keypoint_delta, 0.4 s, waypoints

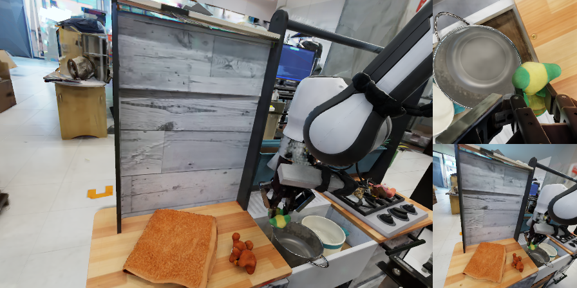R 212 350 428, 0 100 -2, -100 0 1, 28. Camera 514, 6 38 92, 99 -15 0

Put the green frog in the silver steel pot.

R556532485471501505527501505
